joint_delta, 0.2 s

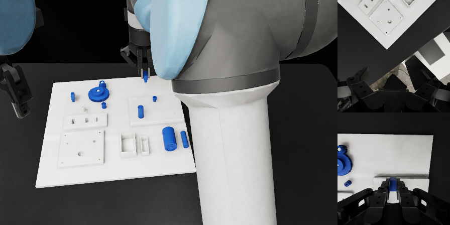R joints -169 -56 82 -116 -90 7, 652 20 102, 0 0 -100, 8 -100 0, 12. L joints -205 -117 117 -90 -89 19, 330 251 295, -1 2 -100, -68 -73 -1, 85. Camera -119 4 697, 71 -5 -70, -6 -100 1

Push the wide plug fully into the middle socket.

R609520517465500609488
